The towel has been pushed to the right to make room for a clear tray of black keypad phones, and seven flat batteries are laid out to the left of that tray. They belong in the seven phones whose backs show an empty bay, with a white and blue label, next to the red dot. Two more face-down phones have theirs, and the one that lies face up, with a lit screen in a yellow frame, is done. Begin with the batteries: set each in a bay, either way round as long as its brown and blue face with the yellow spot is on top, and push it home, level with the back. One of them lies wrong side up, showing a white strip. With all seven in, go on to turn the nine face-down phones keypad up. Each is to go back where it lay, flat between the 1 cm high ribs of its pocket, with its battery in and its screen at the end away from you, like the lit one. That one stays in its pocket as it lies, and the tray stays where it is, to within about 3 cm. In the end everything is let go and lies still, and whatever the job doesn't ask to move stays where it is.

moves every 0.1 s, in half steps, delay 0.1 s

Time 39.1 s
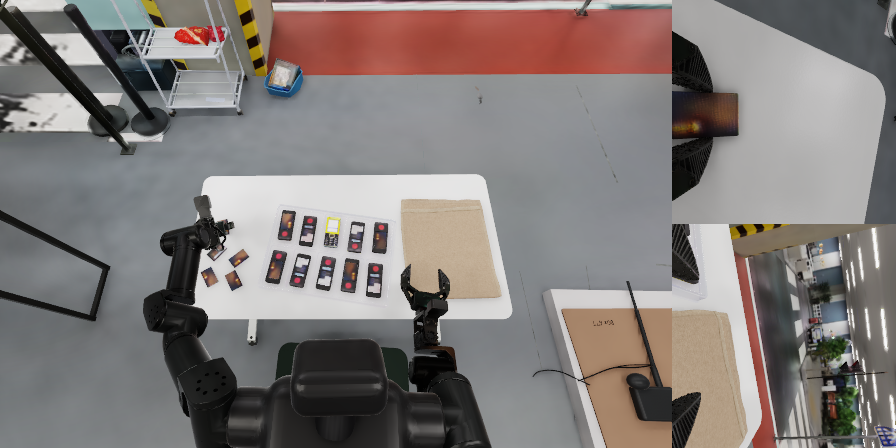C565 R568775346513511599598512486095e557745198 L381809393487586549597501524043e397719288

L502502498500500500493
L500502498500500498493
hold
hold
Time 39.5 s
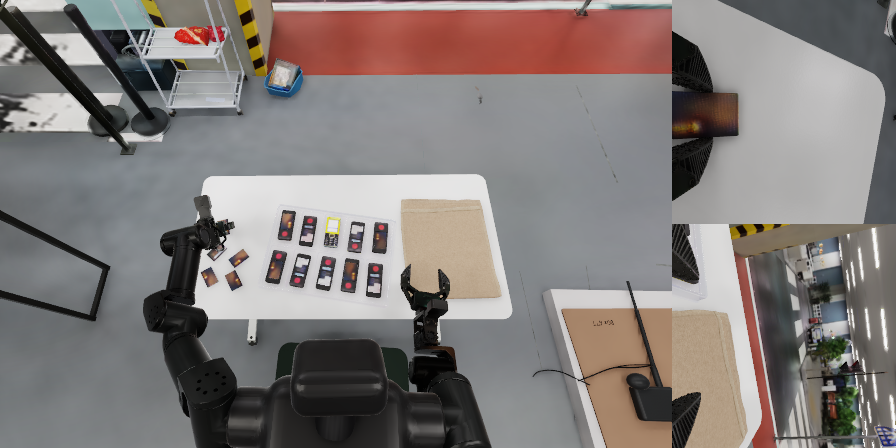C565 R568775346513511599598512486095e557745198 L381809393488586549597500524043e397719288

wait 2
L502486496
L504468496
L529442490502504500490
L554426480502508500490
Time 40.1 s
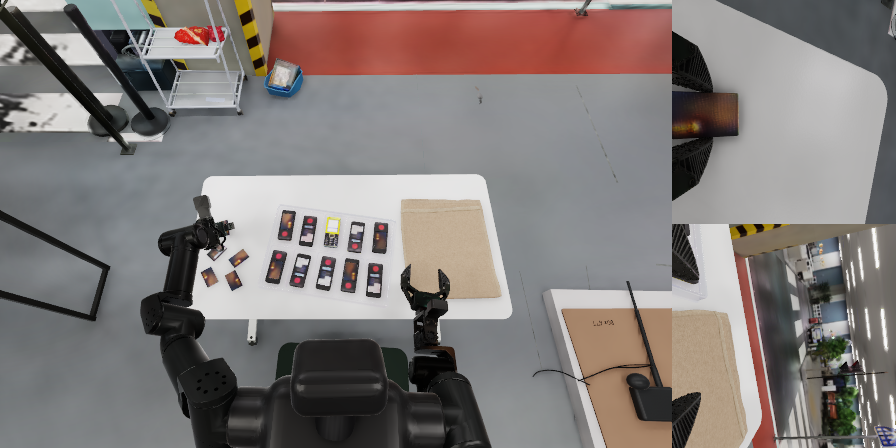C565 R568775346513511599598512486095e557745198 L384803391488587548597500524043e394720285

L585440462502516500504
L602454449504518500500
L615474440502520500500
L617486438502522500490
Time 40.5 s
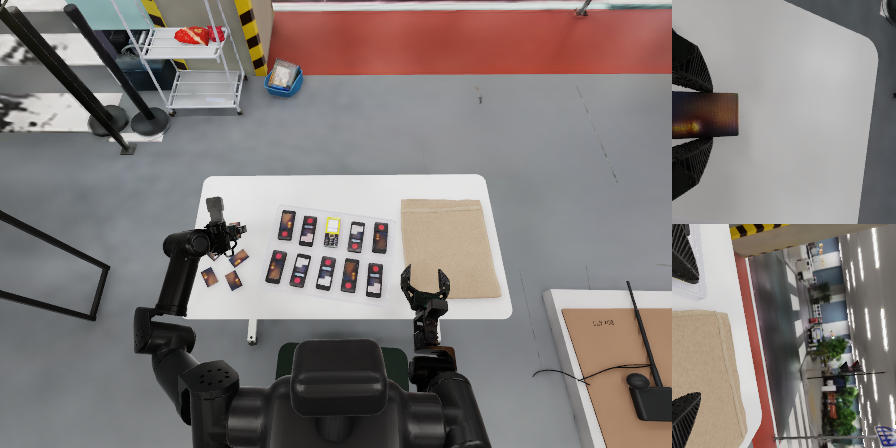C565 R568775346513511599598512486095e557745198 L404794381493587549599500513043e390724275

L619494438502522500490
L619498438502522500504
L623500439502524500500
L625502439500524498500
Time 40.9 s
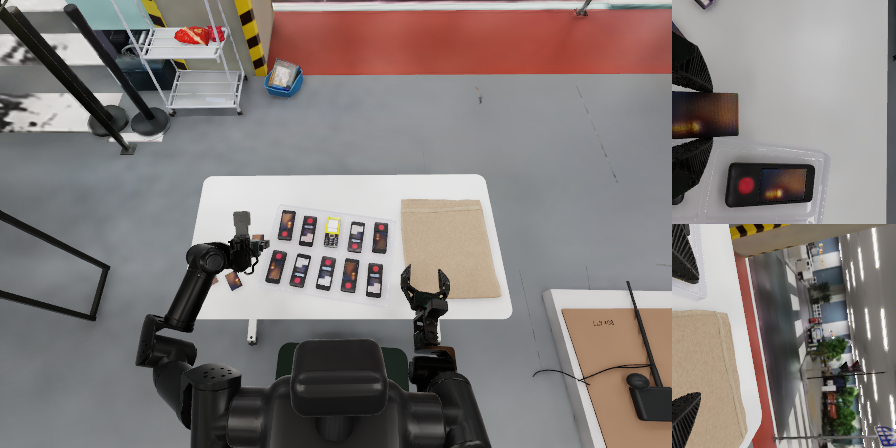C565 R568775346513511599598512486095e557745198 L427794368500586550600501497043e391730268

L627506437500522498500
L625508439502520500500
L616514444500518498490
L602516451500516498490
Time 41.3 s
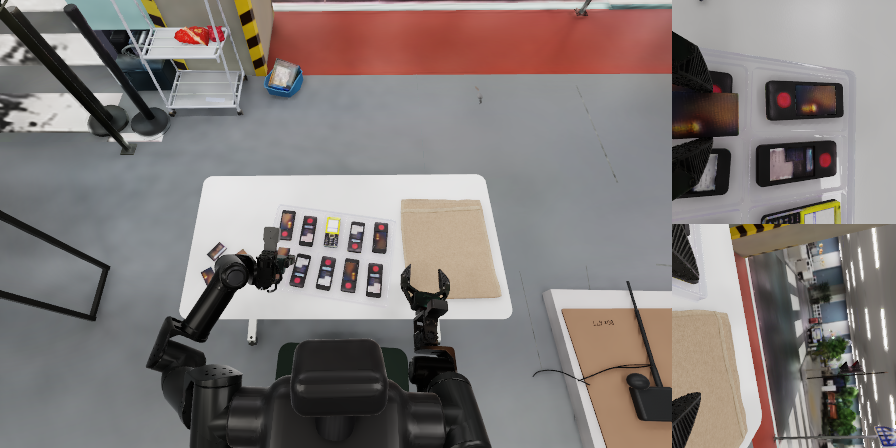C565 R568775346513511599598512486095e557745198 L451796355508587549599501483043e395736265

L566518469502510498504
L543520481502508498500
L519510493
L510498499500500500490
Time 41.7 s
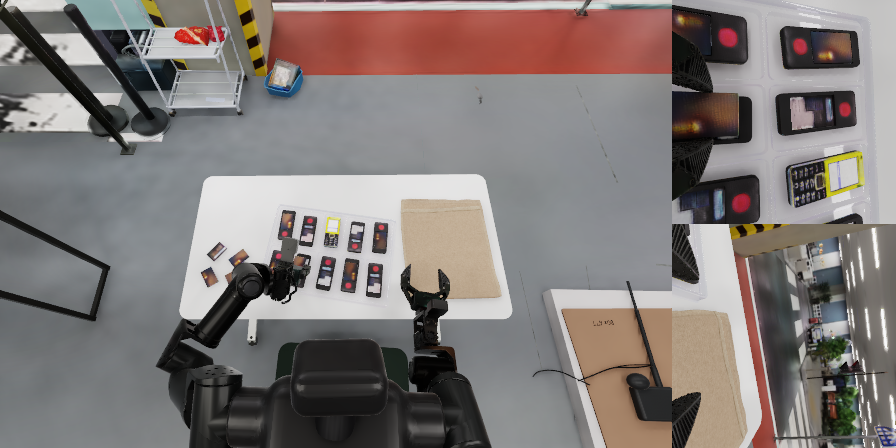C565 R568775346513511599598512486095e557745198 L460801350511587549597501477043e399739263

L504494504502500500504
L504494506
L502494506502500498490
L502494504
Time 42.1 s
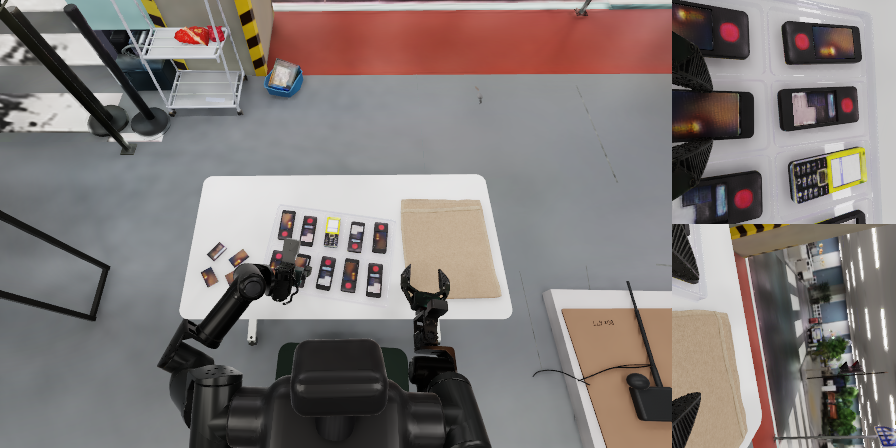C565 R568775346513511599598512486095e557745198 L461800350511587549597500477043e399740263

L500496504500500500504
L500498502
L500498504
L502498502500500500490
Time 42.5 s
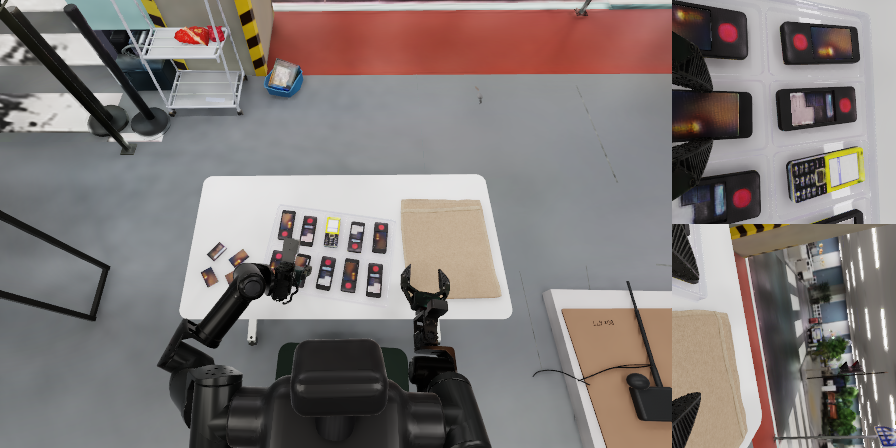C565 R568775346513511599598512486095e557745198 L461800350511587549597500477043e399740263

hold
L500500500500500500504
hold
hold
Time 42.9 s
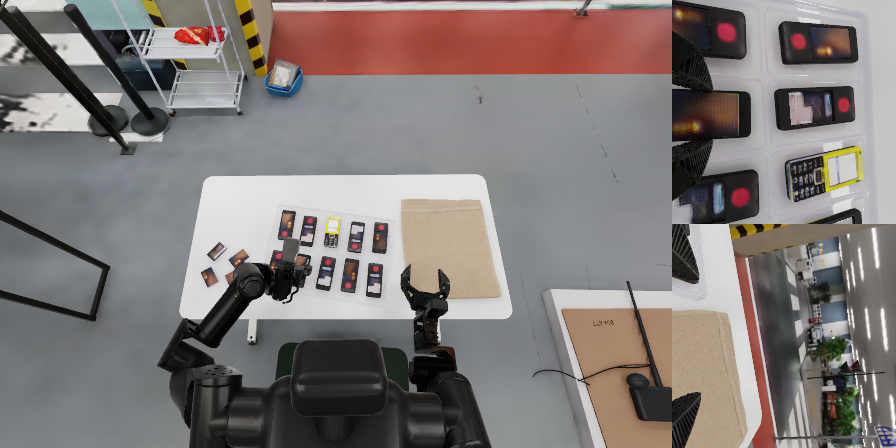C565 R568775346513511599598512486095e557745198 L461800350511586549597500478043e399740263

L500508502500500500490
L502518506
L502522504500500500504
L504520502
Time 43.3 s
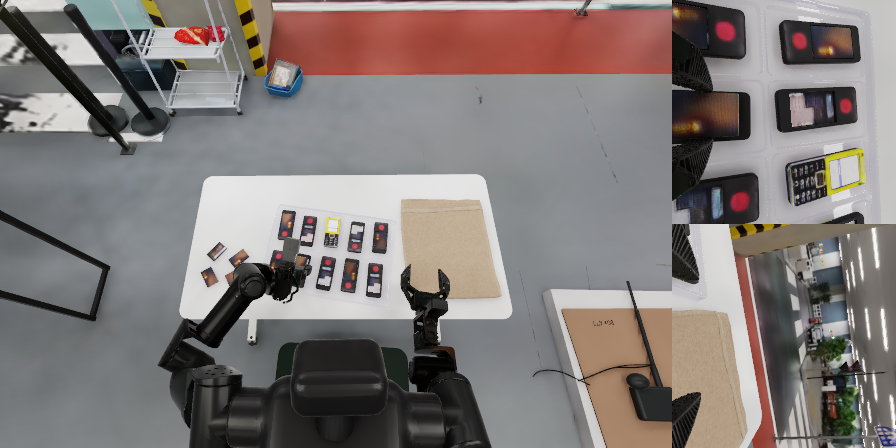C565 R568775346513511599598512486095e557745198 L461803351511586549597501477043e399740263

L502516500
L502512498500500500490
L502506496500500500514
L502504496498500500510
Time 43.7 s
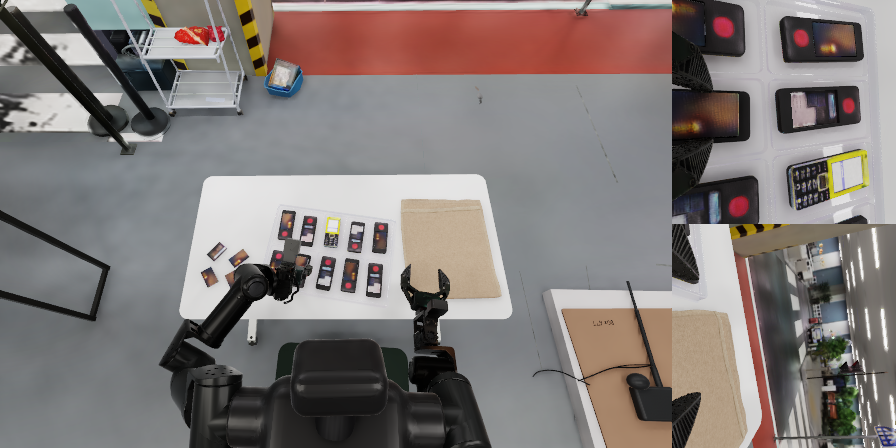C565 R568775346513511599598512486095e557745198 L461804352511586550597501478045e400740263

L502502496498500500507
L502502498
hold
hold
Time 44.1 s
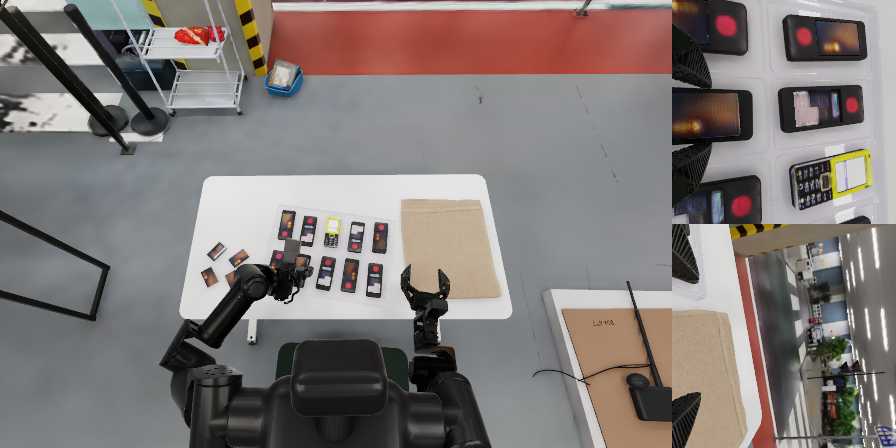C565 R568775346513511599598512486095e557745198 L461805351511587549597501478052e400740263

hold
L500486500
L500472500
L498464498
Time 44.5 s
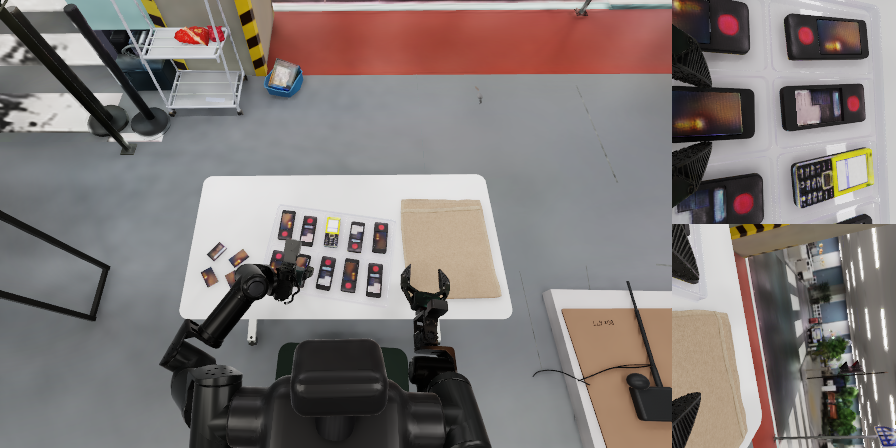C565 R568775346513511599598512486095e557745198 L461803350511587548597500478052e400740263

L495468490
L495482492502500500466
L496496496500500500466
L498510498500500500474
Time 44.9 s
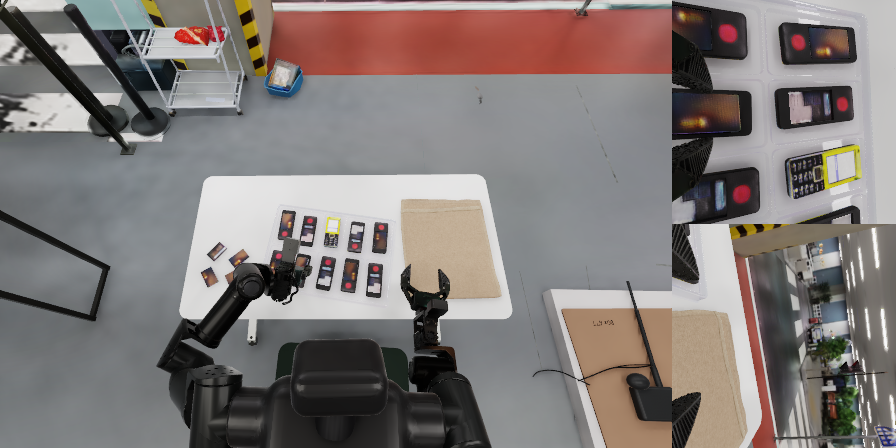C565 R568775346513511599598512486095e557745198 L461798349511586549597500477028e399739263

L498518500500500500490
L496526496
L496528496
L498524496
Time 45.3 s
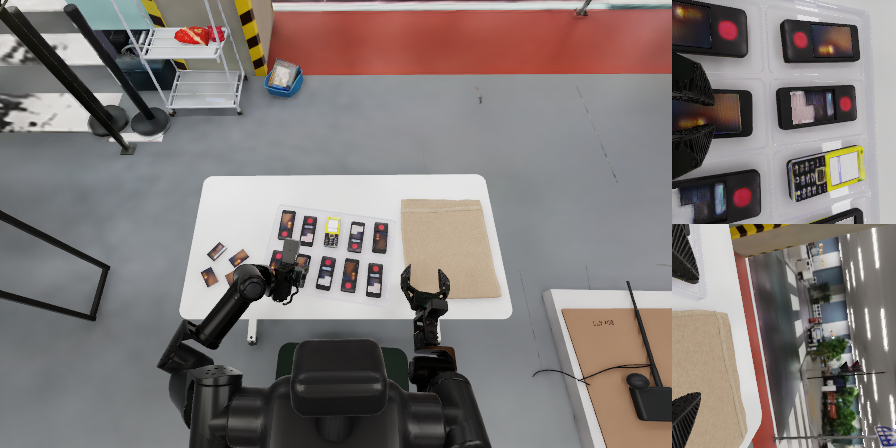C565 R568775346513511599598512486095e557745198 L461802350511586550597500477019e399740262

L498520494
L498514494
L499512492
L498508496
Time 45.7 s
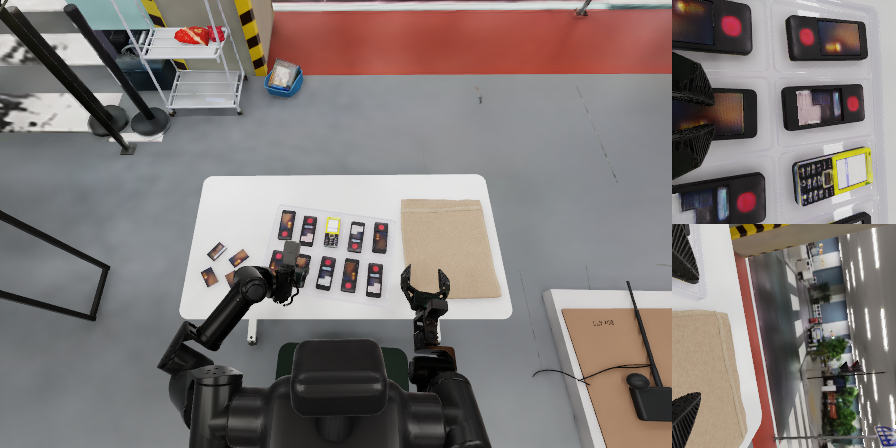C565 R568775346513511599598512486095e557745198 L461804350511586550597500478019e399740262

L498508494
L498508494
L498508494
L496508494
L496508494
L498508494
L498508494
L494492494
L490476495498502502500
L461454507498512502539
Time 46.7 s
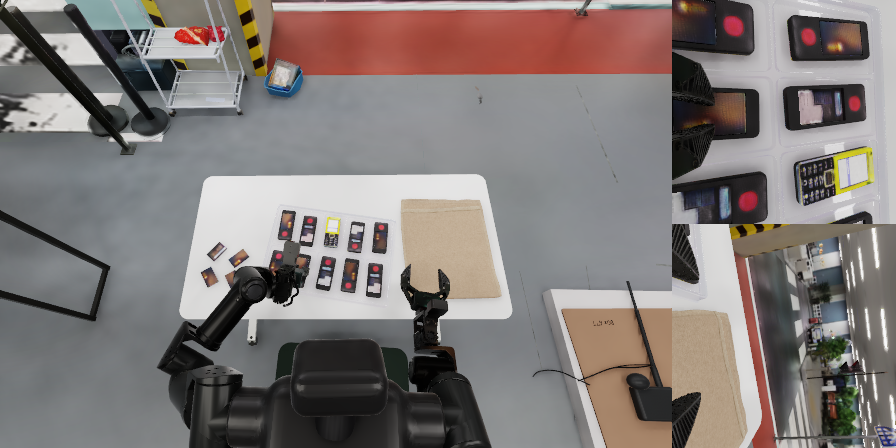C565 R568775346513511599598512486095e557745198 L461803348511587548597500477018e396738262

L434440519500520502539
L391450532502526504530
L373468531500530504512
L353484533497532508500
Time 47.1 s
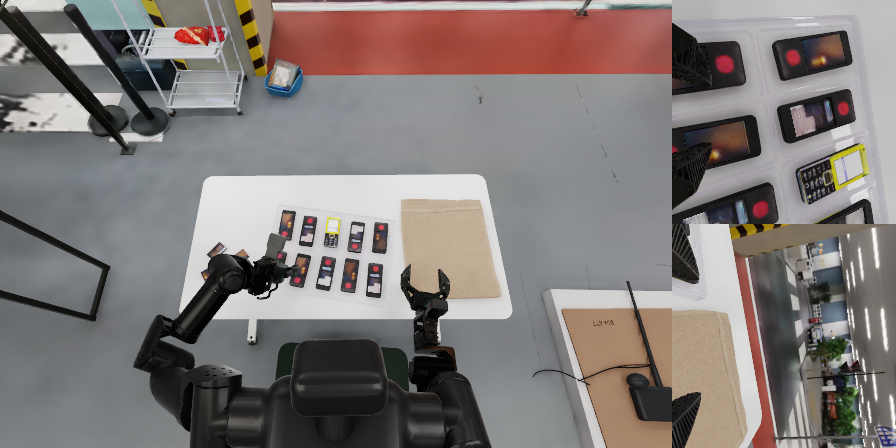C565 R568775346513511599598512486095e557745198 L444794352522588543590499457056e386726265

L359494530497534508500
L406498517498520506500
L401506515497522508500
L388514520496532504500
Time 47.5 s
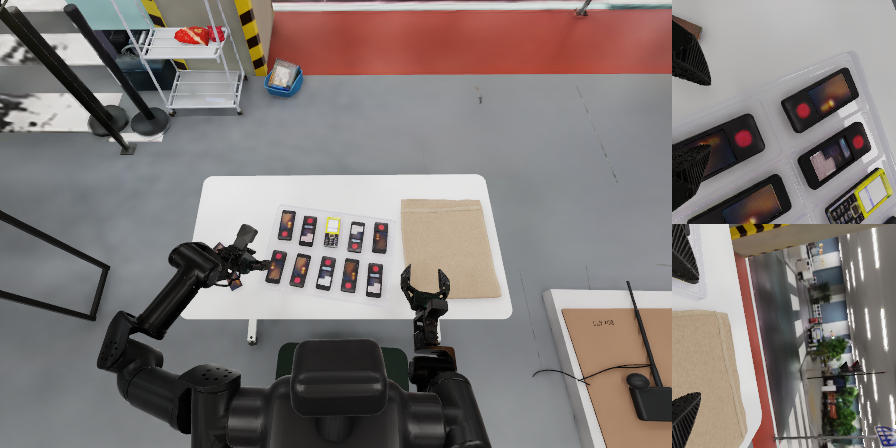C565 R568775346513511599598512486095e557745198 L425794356529588536579499439057e376712265

L370524521495528508500
L390530518496526506500
L433534507496518504500
L462534505498508502500
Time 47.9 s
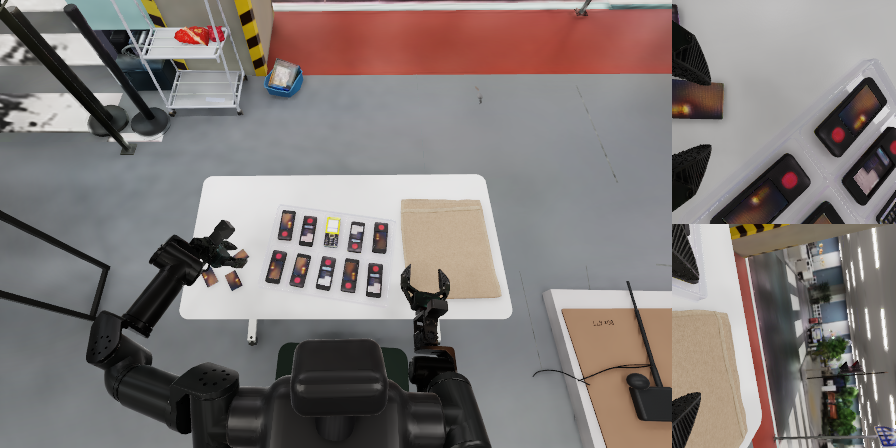C565 R568775346513511599598512486095e557745198 L403799360532591528566500425057e374707266

L492520501
L496508500
hold
hold
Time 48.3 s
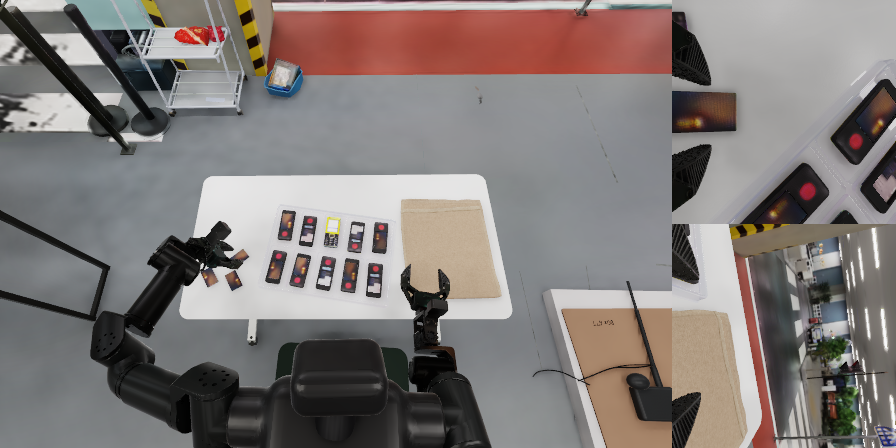C565 R568775346513511599598512486095e557745198 L402802360533591527564500423057e375709267

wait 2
L498512502
L494524502
L496532500
L496536496
L500526496
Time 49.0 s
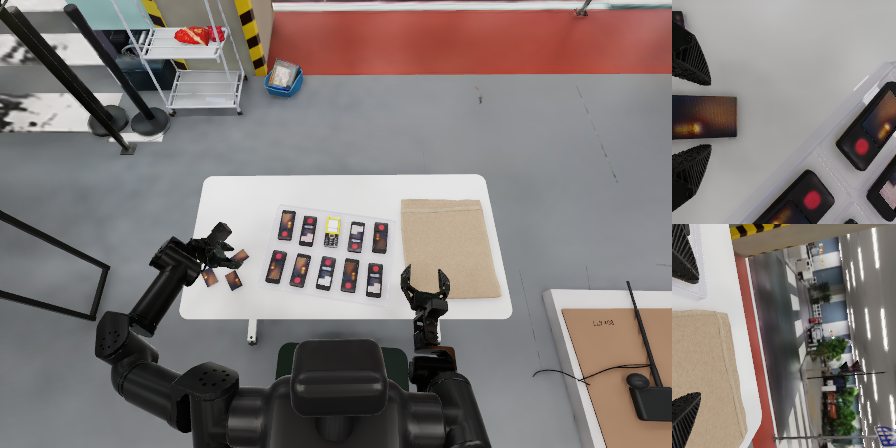C565 R568775346513511599598512486095e557745198 L402807361533590528564500423057e376710267

L500518494
L500510496500500500493
L498508496500500500493
L498504496500500500481
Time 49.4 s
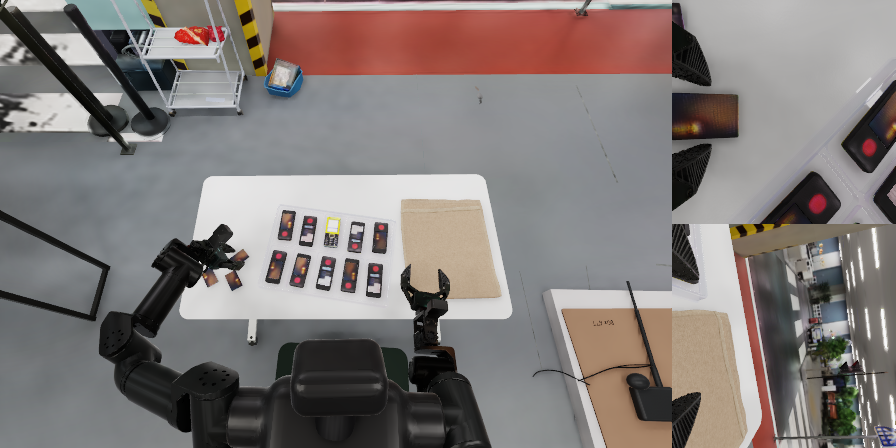C565 R568775346513511599598512486095e557745198 L402809361533590528564500423052e377711268

L500502496498500502484
L500502496498500500489
L500502498500500500493
L500502498500500500493
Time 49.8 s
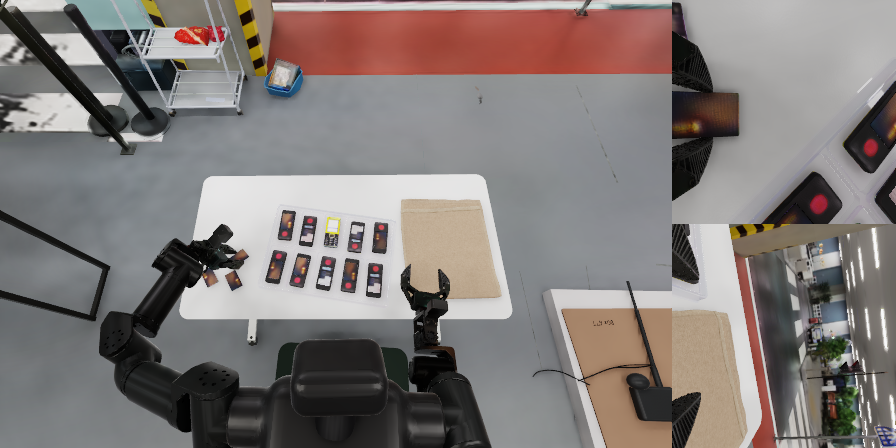C565 R568775346513511599598512486095e557745198 L402809361533590528564500423044e377711268

L500502496500500500493
hold
hold
hold
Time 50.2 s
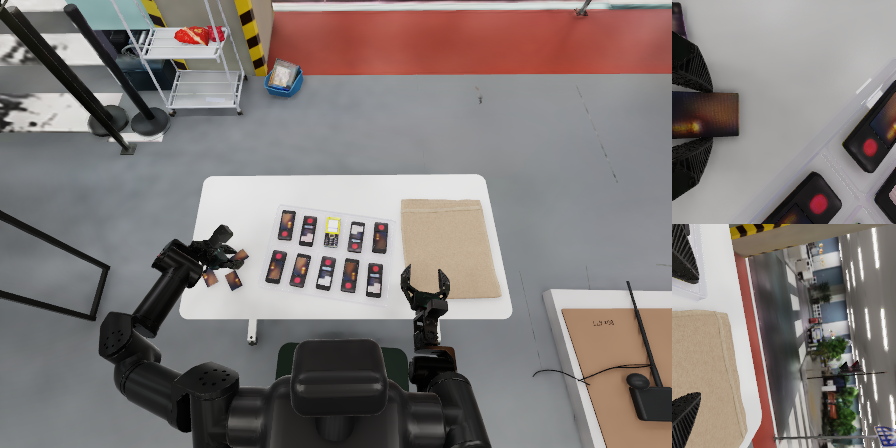C565 R568775346513511599598512486095e557745198 L402809361533590528564500423044e376711267

hold
L502482500498498500490
L506464502
L538434523502488500504
L567414539504478500500
L612424556506472498490
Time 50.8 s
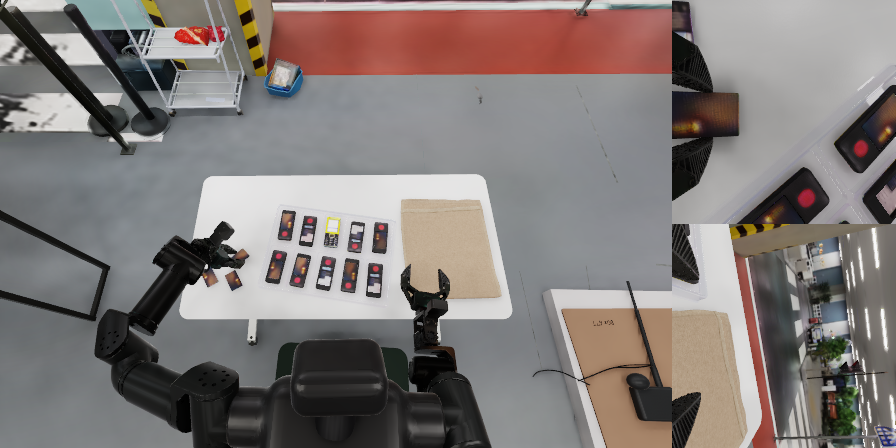C565 R568775346513511599598512486095e557745198 L407800361529592528572499431044e379712270

L634446566506466498490
L656468563506464496504
L656478565506462494500
L656494560503460492490
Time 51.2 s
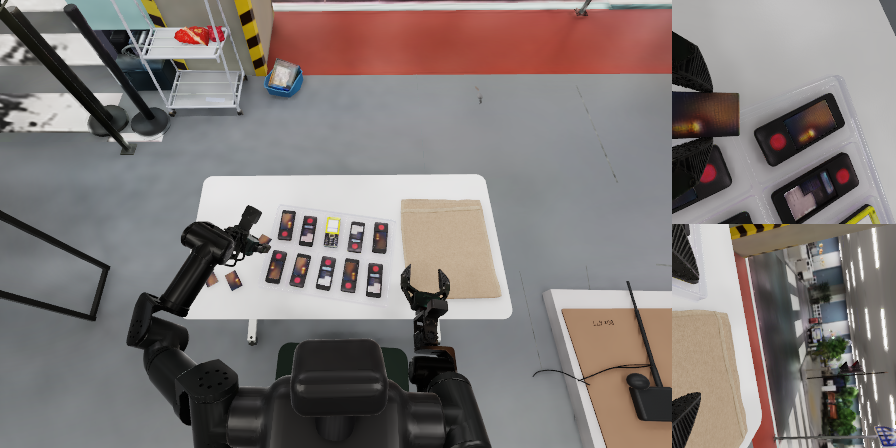C565 R568775346513511599598512486095e557745198 L433794373516591538589503454043e395722281

L654502557503460492490
L649510549501464490504e637534544
L635518542499468492500e610506536
L576522532500478498500
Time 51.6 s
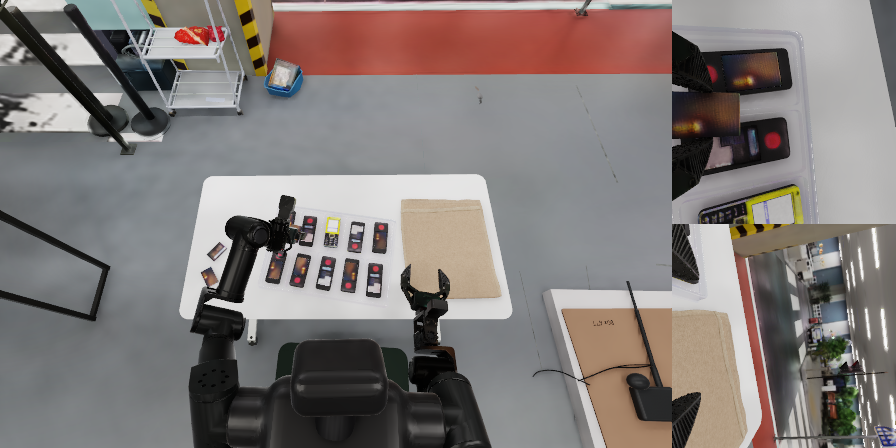C565 R568775346513511599598512486095e557745198 L459798383507591542598502480043e421733289

L557522518500488496490
L515514511502492500490
L508500505500498500504e496494506
L500494506e490492505
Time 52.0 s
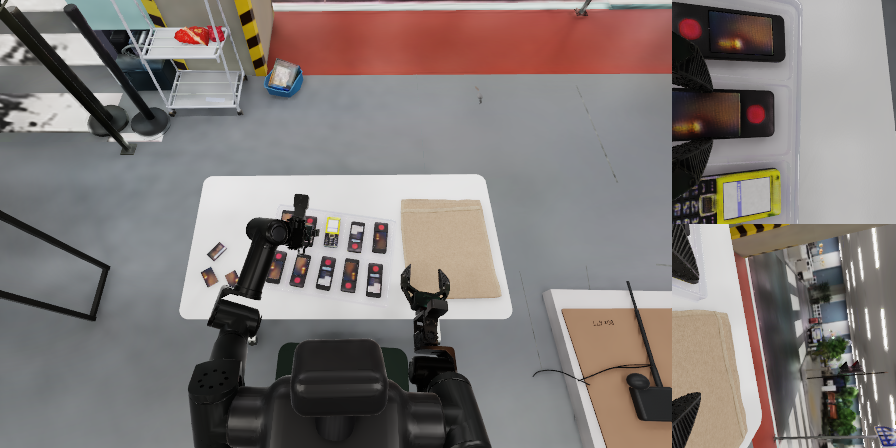C565 R568775346513511599598512486095e557745198 L467802384507591541599499485043e429734291

L491492509
L495492510502500500490
L497492508
L498494506502500500504
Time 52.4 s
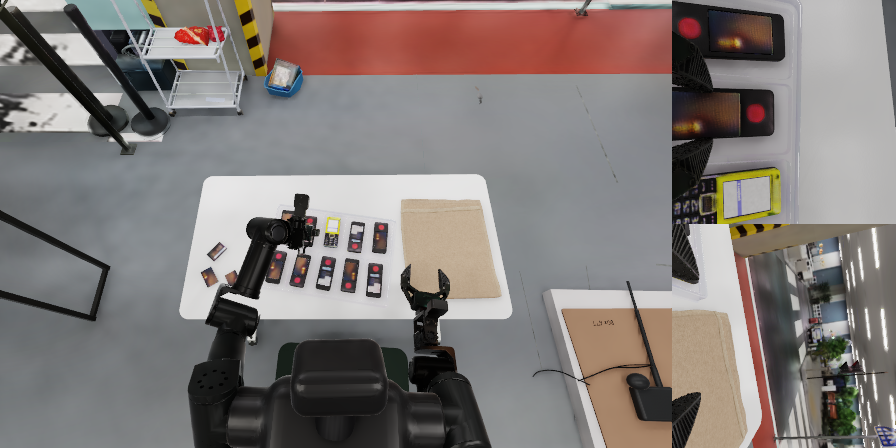C565 R568775346513511599598512486095e557745198 L466801385506591542599500485043e428733292

L500496504
hold
L500498502500500500490
hold
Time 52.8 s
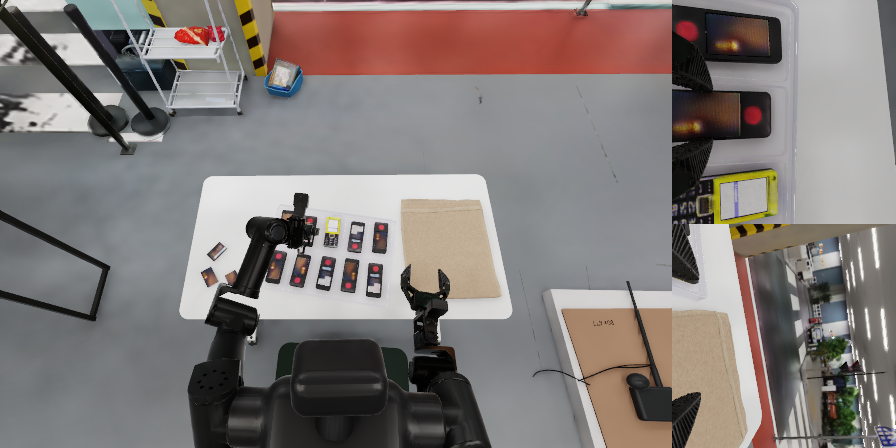C565 R568775346513511599598512486095e557745198 L466801385506590542599500485043e428733292

L500500500500500500504
hold
L500508498
L500516498500500500490
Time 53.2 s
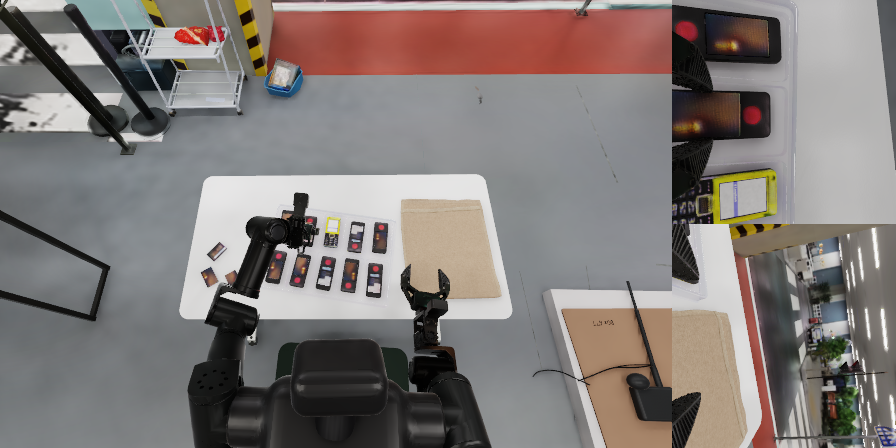C565 R568775346513511599598512486095e557745198 L466801386506590543599500485043e428733292

L498522496
L498524494500500500504
L498518496e484494503
L498514496498500502490e483490507
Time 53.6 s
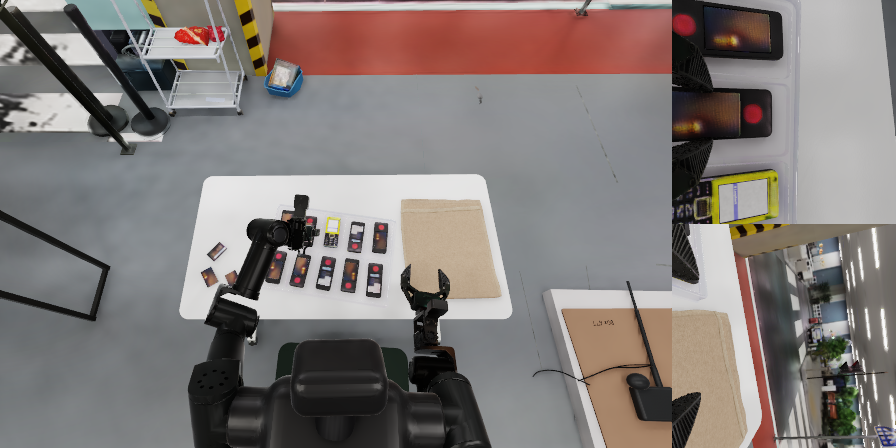C565 R568775346513511599598512486095e557745198 L467804385508590543599499485043e427733292

L490506499500500504514
L496502500500500502510
L498500500500500500507
hold
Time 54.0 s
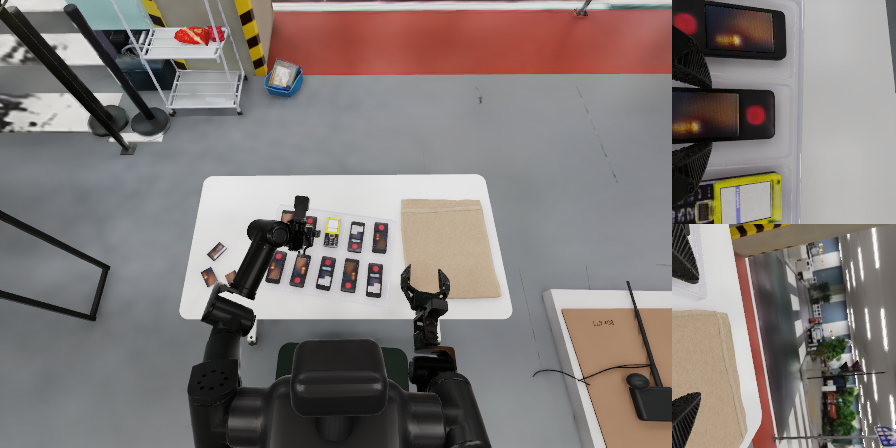C565 R568775346513511599598512486095e557745198 L466805385506590543599500485052e425732292

hold
hold
hold
L500486500
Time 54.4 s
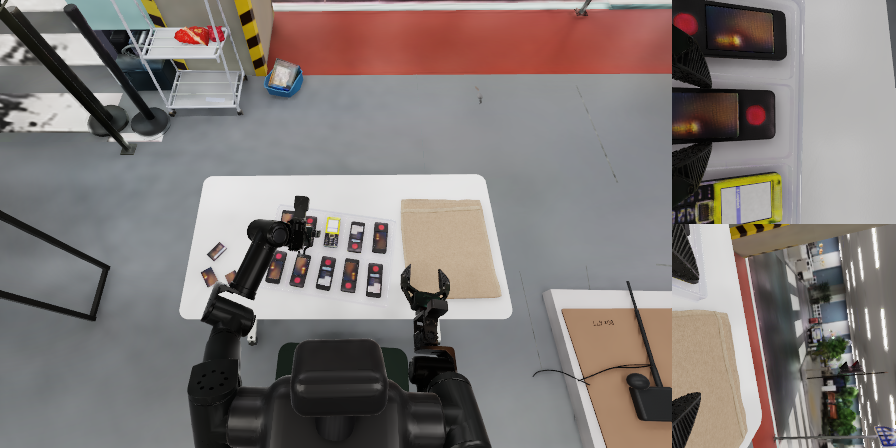C565 R568775346513511599598512486095e557745198 L466805385506590543599500485052e425732292

L500472500
L500466496
L501468490
L499484490500500500466
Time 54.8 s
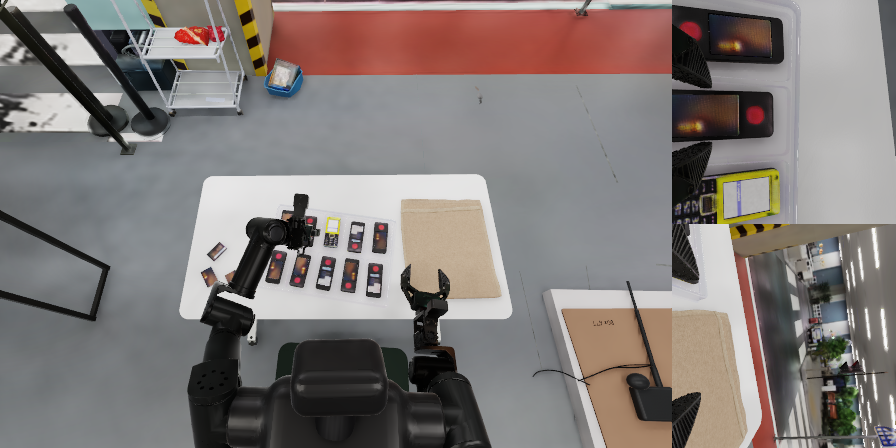C565 R568775346513511599598512486095e557745198 L466799384506590543599500485052e424732292

L498496496500500500466e482492503
L500508500500500500474e482490505
L492518503500500502490
L496524500
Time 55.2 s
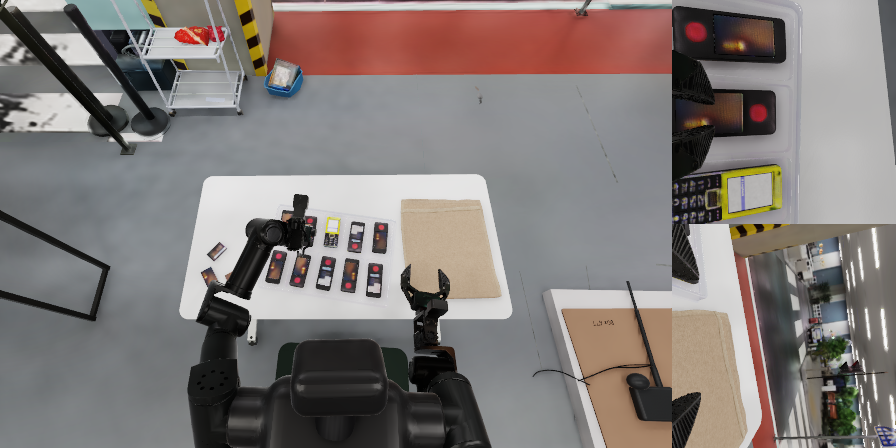C565 R568775346513511599598512486095e557745198 L466800383507590542599500485019e422731292

L496524500
L498520498
L498518496
L498514498
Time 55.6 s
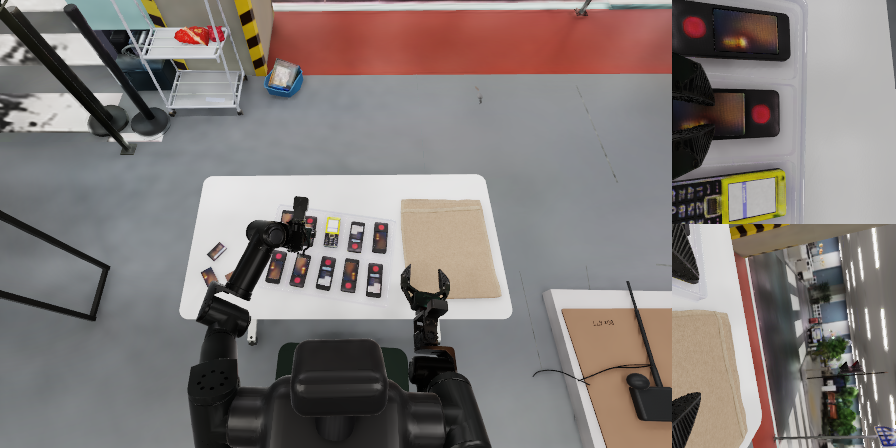C565 R568775346513511599598512486095e557745198 L466803383507590542599500485019e422731292

L498514496
L498510496
L498508496
L498506496
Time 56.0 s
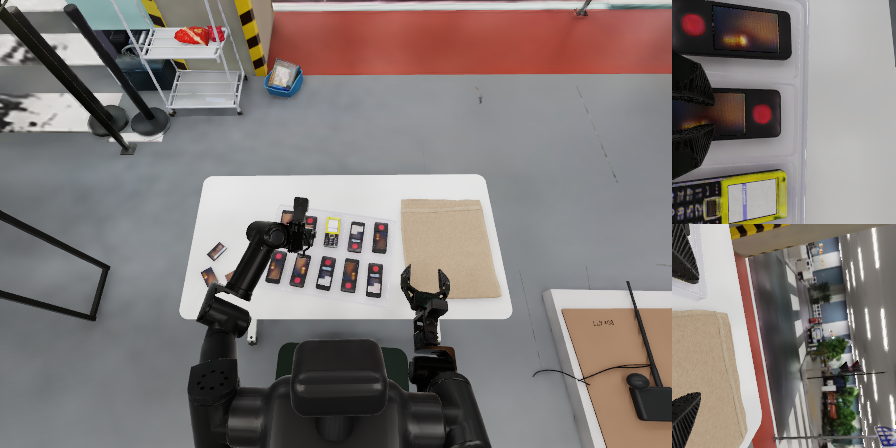C565 R568775346513511599598512486095e557745198 L466804383507590543599500485019e422732291

L498506496
L498506496
L498506496
L498506496
L498506496
L494490494
L491474491500498502500
L462454477502490500539
L437446461502484498539
L404464443500476500530
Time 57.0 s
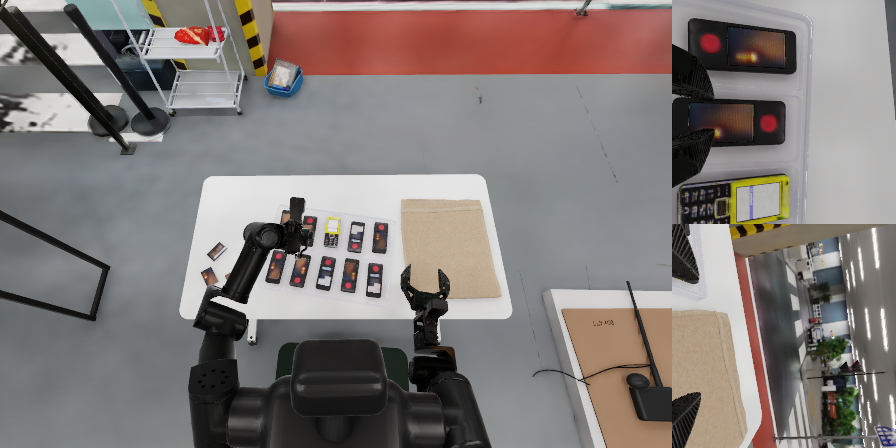C565 R568775346513511599598512486095e557745198 L459796378503590543600501491045e417735286

L391476432500472500512
L383492425500470498500e424522410
L379500425500466498500e421512406
L375506421498464502500
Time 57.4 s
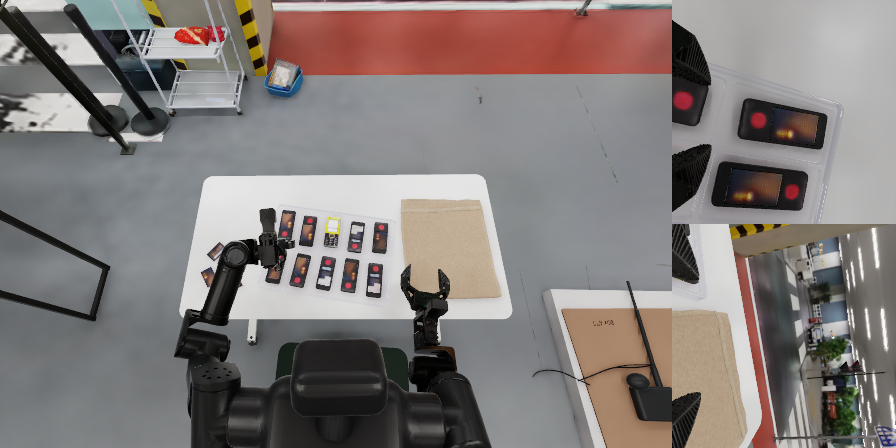C565 R568775346513511599598512486095e557745198 L436793364495590543599499514057e405740269

L381510421498464502500
L383514421500466500500
L381516421500468500500e439480401
L391524428498472502500e446474414
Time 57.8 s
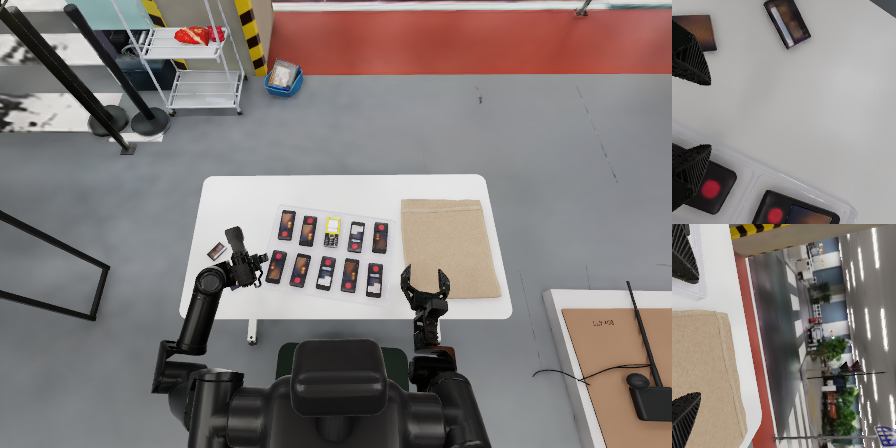C565 R568775346513511599598512486095e557745198 L413795349485590540592498538057e394740251

L402530435498478504500
L439534455498484500500
L466532473500490500500
L487518489
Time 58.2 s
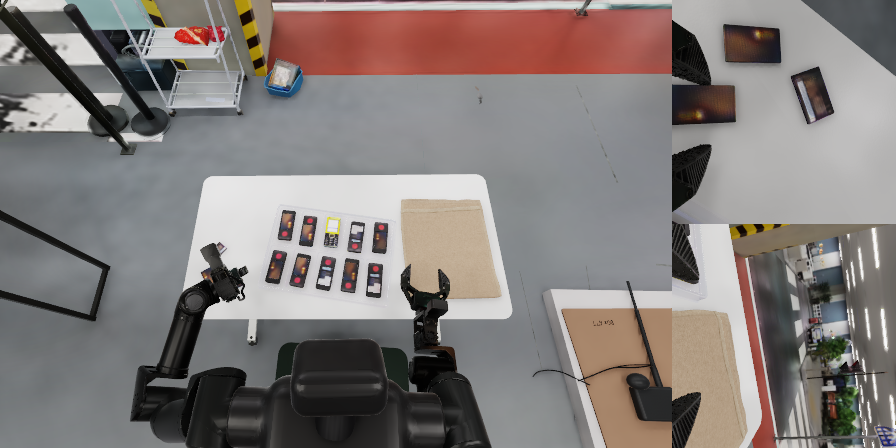C565 R568775346513511599598512486095e557745198 L399801340479590538587500548057e389737240

L496508494
hold
hold
L496510502
L494522500500498500500
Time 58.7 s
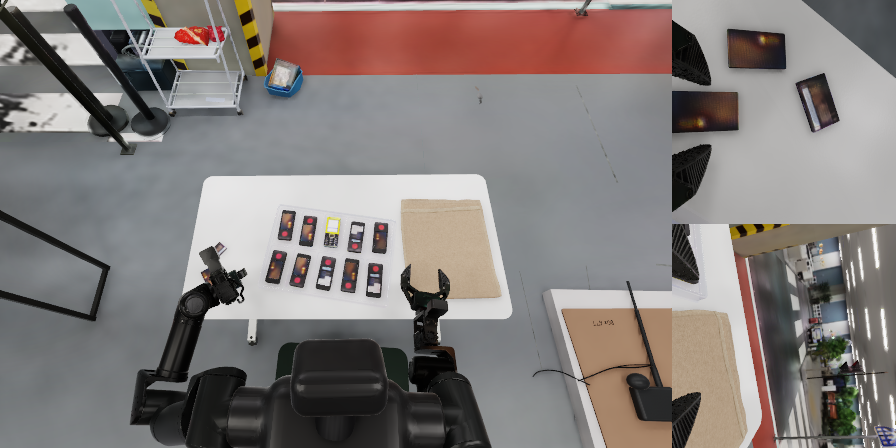C565 R568775346513511599598512486095e557745198 L398802340479590538587500549057e389737238

L496532496
L500534496
L500524496
L502516498
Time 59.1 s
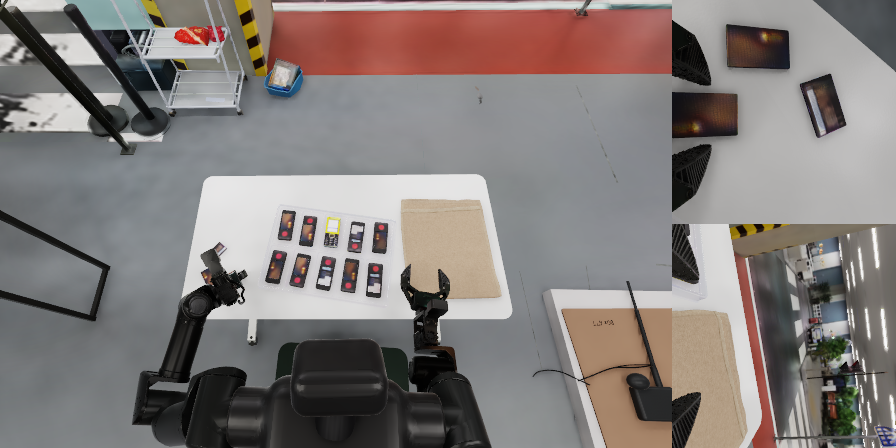C565 R568775346513511599598512486095e557745198 L397808339479590537587500549057e390738238

L502508500500498500493
L502504500500498500493
L500500500500500500481
L500498500500500500484
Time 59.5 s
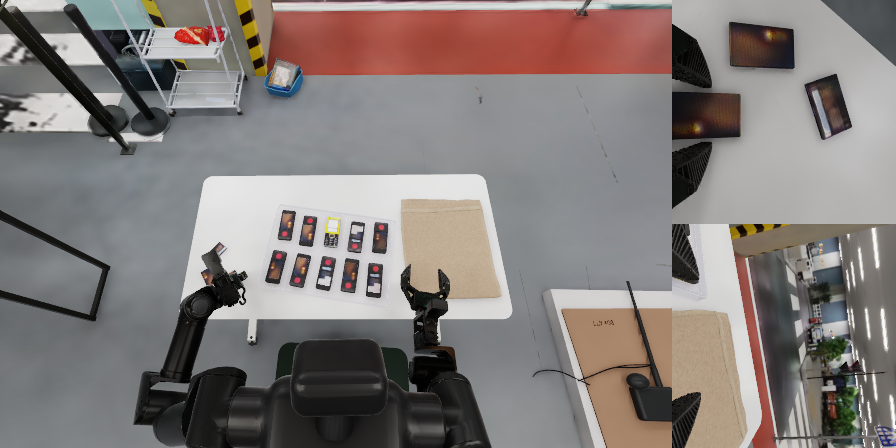C565 R568775346513511599598512486095e557745198 L397809339478590537587500550048e390738238

L502500500500500500489
L504502500500500498493
L504502500500500498493
L504502500500500500493
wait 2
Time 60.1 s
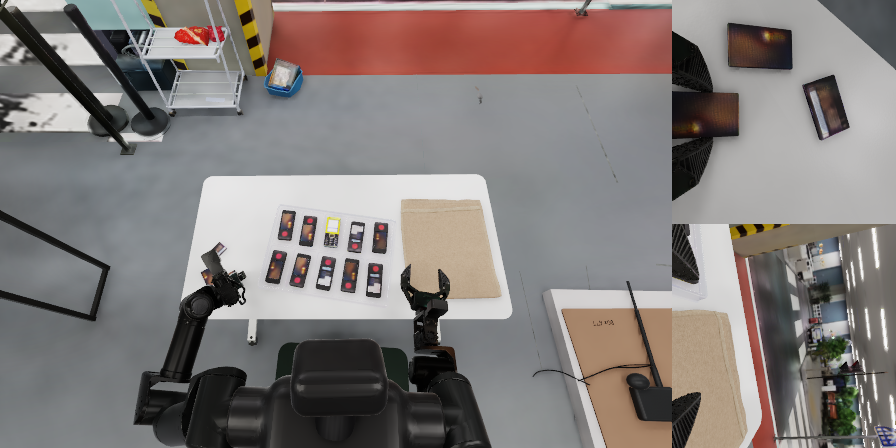C565 R568775346513511599598512486095e557745198 L397809339478590537586500550044e390738238

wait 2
L506482498498502498490
L510464499
L537436509502510502504
L571422513504518502500
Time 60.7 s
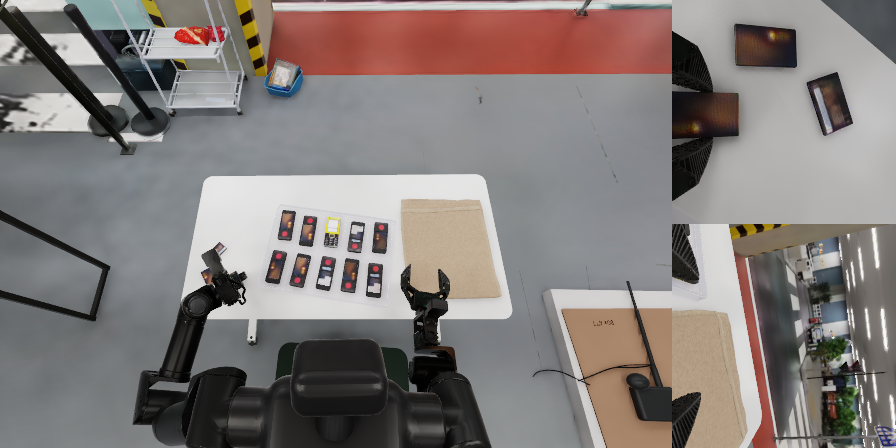C565 R568775346513511599598512486095e557745198 L401803338480591536588501548044e391738239

L613438514504526500490
L635456514504530500490
L652476511502536498504e514506551
L649484513502538498500e514502561
